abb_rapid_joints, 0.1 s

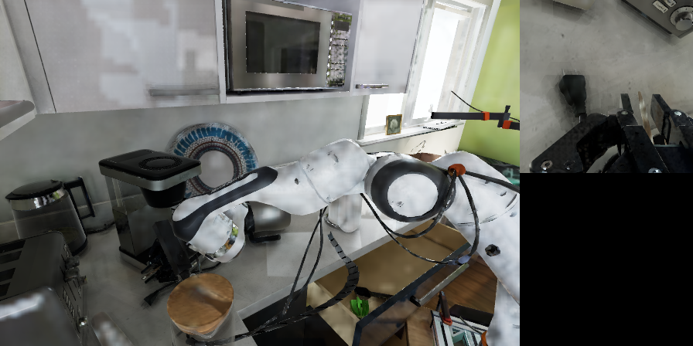R joints 1 45 14 -84 60 169 52, 847 166 45, 64 42 -64, 77 -33 54, 25. Camera 324 535 568, 40 -84 -36, -90 -43 0
MoveAbsJ [0.6,44.9,14.5,-83.5,59.6,168.6,52.2], vmax, fine, tool0;
g_MoveTo 25.5;

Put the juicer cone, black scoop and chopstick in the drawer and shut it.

MoveAbsJ [0.6,46.4,14.4,-81.8,58.3,168.0,52.7], vmax, fine, tool0;
g_MoveTo 26.1;
